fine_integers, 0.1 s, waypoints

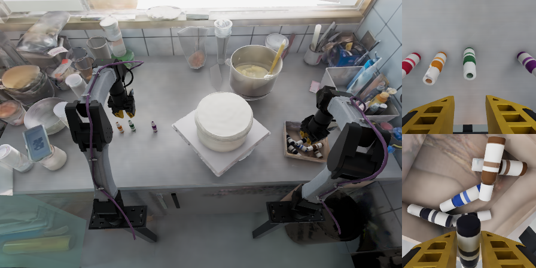R 267 -423 97, -2 -3 -100, -91 -41 3, 19. L 393 332 119, -12 0 -99, 1 -100 0, 27. Camera -176 32 882, 52 -2 -85, -3 -100 0
26738,-42275,9673,26117,-16828,-64,1856,39339,33235,11894,31329,187,-1880,2664

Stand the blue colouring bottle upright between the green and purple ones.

26682,-42311,11071,26246,-16788,299,341,39488,33229,12015,31307,174,-1759,2613
